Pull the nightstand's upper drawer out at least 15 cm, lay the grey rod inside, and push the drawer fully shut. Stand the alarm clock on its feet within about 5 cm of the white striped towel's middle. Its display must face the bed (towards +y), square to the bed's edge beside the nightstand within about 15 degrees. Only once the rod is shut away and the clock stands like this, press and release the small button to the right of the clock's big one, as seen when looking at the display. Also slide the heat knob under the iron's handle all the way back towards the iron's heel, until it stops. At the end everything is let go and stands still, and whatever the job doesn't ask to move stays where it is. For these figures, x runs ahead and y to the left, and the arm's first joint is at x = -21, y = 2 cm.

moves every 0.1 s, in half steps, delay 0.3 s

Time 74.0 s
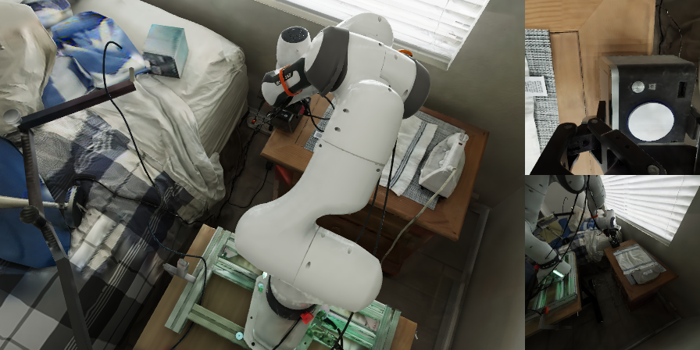C564 R523785445500600501412500547075e546640363

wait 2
R503480497499508502490
R503460497499514502490
R501440496499520502490
R500420497499524502490
R495424496500518503490
R492436491500512503490
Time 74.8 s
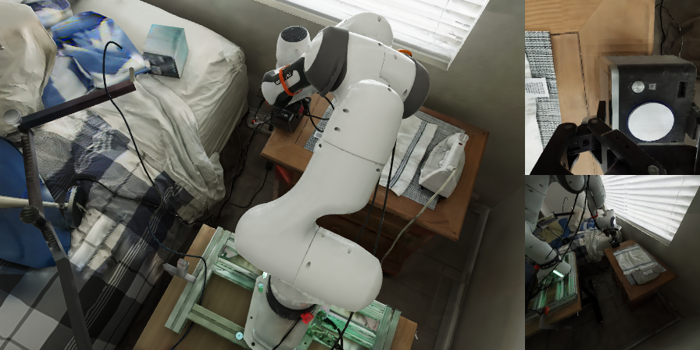C564 R524784445501600500413501550075e546639363

R489454485499506504490
R487468478498504506490
R487472478498502506490
R487472481498502506490
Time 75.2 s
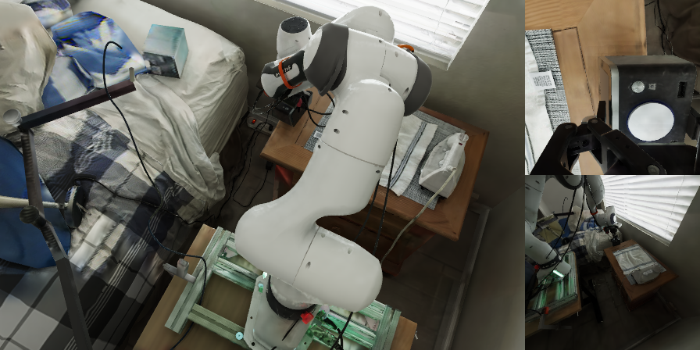C564 R525778447503600501417501556075e545636362

R490474484
R496478489
R499486492
R501496496
